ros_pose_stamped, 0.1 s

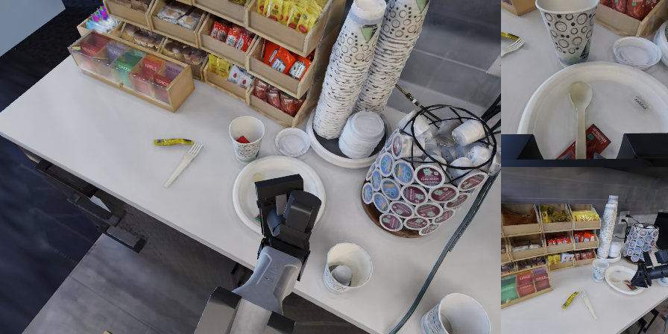R 468 126 23, 61 57 -55, 68 -73 -1, 25. Camera 150 -8 769, 46 28 -85, 51 -86 0
pose: {position: {x: 0.4677, y: 0.1257, z: 0.0225}, orientation: {x: -0.819, y: -0.321, z: -0.442, w: 0.177}}
gripper: {position: 0.0255}

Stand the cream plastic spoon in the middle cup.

pose: {position: {x: 0.4686, y: 0.1273, z: 0.0209}, orientation: {x: -0.823, y: -0.313, z: -0.441, w: 0.175}}
gripper: {position: 0.0264}
